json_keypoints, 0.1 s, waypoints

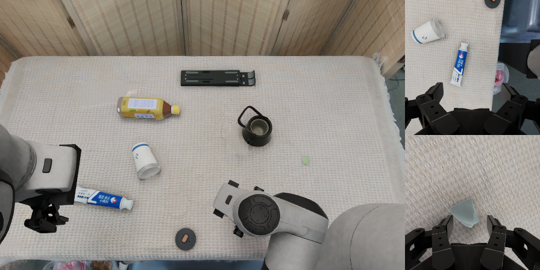R 294 -163 48, 14 -10 -98, 83 -53 17, 50. L 318 239 303, -3 0 -100, -100 2 3, 85. Camera 197 -29 856, 39 -3 -92, -7 -100 0
{"right": {"points": [277.6, -151.2, 166.2, 265.3, -144.9, 42.0, 323.5, -182.0, 54.1]}, "left": {"points": [322.0, 239.0, 422.6, 265.9, 240.2, 304.3, 370.9, 238.0, 301.1]}}

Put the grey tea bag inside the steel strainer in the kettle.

{"right": {"points": [280.0, -149.2, 160.1, 268.2, -141.9, 35.8, 325.1, -180.9, 47.9]}}
